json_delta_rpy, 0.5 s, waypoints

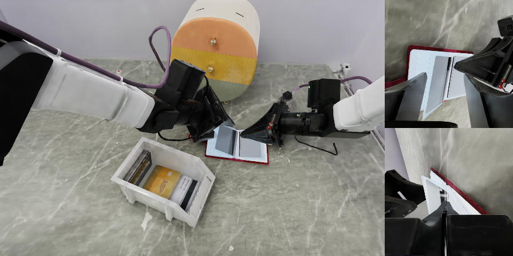R 402 -171 19, 43 78 -45, -11 -46 -88, 0. L 397 -102 43, 54 -59 -60, 5 -69 73, 52. Camera -14 -20 501, 66 -1 -75, 1 -100 3

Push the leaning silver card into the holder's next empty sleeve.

{"right": {"position": {"x": -0.1, "y": 0.0, "z": 0.0}}, "left": {"position": {"x": 0.4, "y": 13.8, "z": -6.0}, "rotation": {"roll": -0.2, "pitch": -0.9, "yaw": -0.6}, "grip": 0.26}}
